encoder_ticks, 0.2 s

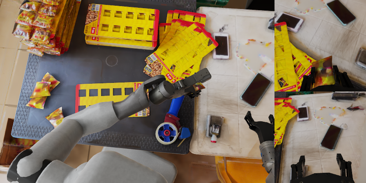R joints -6 17 22 -116 -10 54 48, 466 -327 218, 79 21 -58, 27 -96 2, 72. L joints -28 7 44 -85 -30 55 8, 508 -84 111, 55 -46 -70, -64 -77 0, 42. Camera 127 7 1142, 24 11 -96, 43 -90 0
1979,2238,2300,728,1932,2660,2599,72,1732,2126,2547,1085,1703,2673,2135,42

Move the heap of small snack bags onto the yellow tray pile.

1979,2238,2300,728,1932,2660,2599,72,1687,2099,2598,1164,1708,2636,2099,37
